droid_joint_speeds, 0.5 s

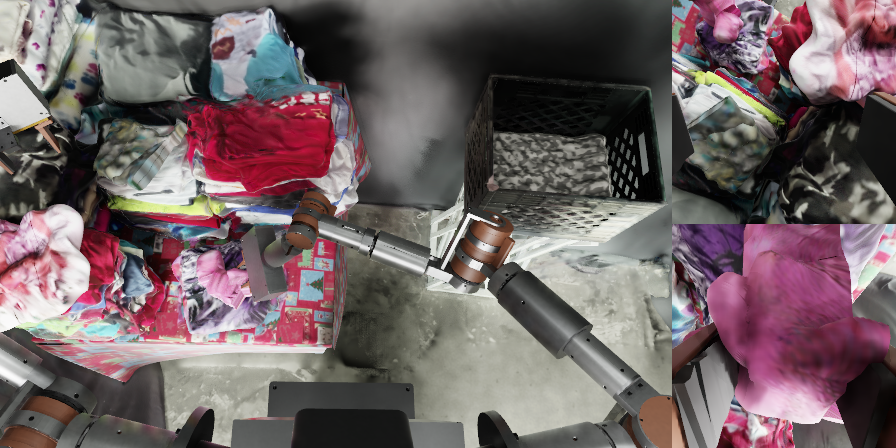R joints -23 111 26 -45 64 67 142, 340 224 191, -3 50 -86, -96 -26 -12, 36. L joints -61 41 51 -68 -136 113 128, 451 533 551, -22 -13 -97, -50 87 0, 71. Camera 54 13 1268, 36 1 -93, 1 -100 0

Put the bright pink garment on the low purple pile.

[-0.02, 0.00, -0.01, 0.01, 0.00, -0.02, -0.01, 1.00, 0.00, 0.00, 0.00, 0.00, 0.00, 0.00, 0.00, 0.00]
